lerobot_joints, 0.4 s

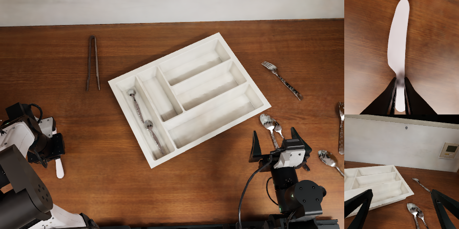R joints 2 1 2 -5 0 -6, 243 -238 196, 100 4 -8, 4 -99 10, 94. L joints 28 100 54 -41 0 14, 253 389 13, 1 1 -100, 25 -97 0, 13. Camera 27 35 894, 37 -2 -93, -3 -100 0
{"right_j1.pos": 2.5, "right_j2.pos": 1.1, "right_j3.pos": 2.1, "right_j4.pos": -5.4, "right_j5.pos": 0.4, "right_j6.pos": -6.1, "right_grip.pos": 100, "left_j1.pos": 28.2, "left_j2.pos": 99.9, "left_j3.pos": 54.1, "left_j4.pos": -40.9, "left_j5.pos": -0.4, "left_j6.pos": 14.5, "left_grip.pos": 14}

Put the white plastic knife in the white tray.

{"right_j1.pos": 2.5, "right_j2.pos": 1.1, "right_j3.pos": 2.1, "right_j4.pos": -5.4, "right_j5.pos": 0.4, "right_j6.pos": -6.1, "right_grip.pos": 100, "left_j1.pos": 27.5, "left_j2.pos": 91.9, "left_j3.pos": 60.2, "left_j4.pos": -52.6, "left_j5.pos": -0.2, "left_j6.pos": 13.7, "left_grip.pos": 0}
